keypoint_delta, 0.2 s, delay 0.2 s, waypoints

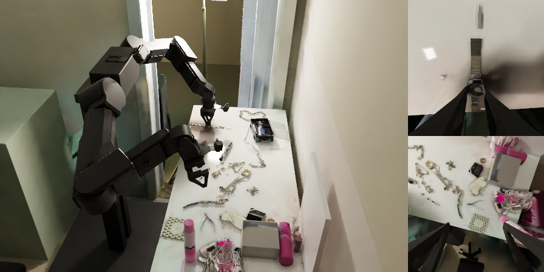R -8 825 976, 33 94 6, 16 0 -99, 99. L 22 1032 1643, 1 100 0, -19 0 -98, 30. Camera 1062, 0 56 83, 100 0 0

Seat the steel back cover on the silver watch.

R498499500504500495502500504 L500509499498500506496500497
